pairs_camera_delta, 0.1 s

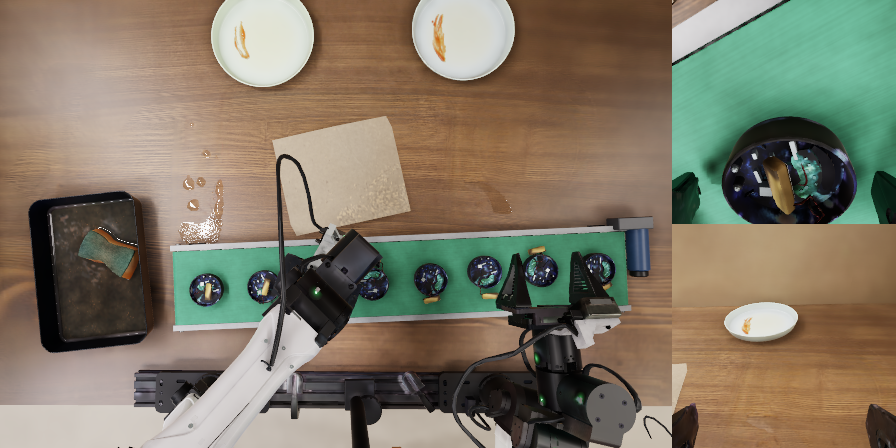R 297 52 575, -2 -99 15, 100 -2 3, 83. L -31 104 702, -3 4 100, 92 39 1, 82. Camera 749, 0 -1 -100

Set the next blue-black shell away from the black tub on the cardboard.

R: position x=-42 y=+7 z=-4 rotation rx=-8.7 ry=+2.2 rz=-20.5 grip=-1 | L: position x=+7 y=-11 z=-62 rotation rx=+3.3 ry=+3.4 rz=-0.4 grip=+1
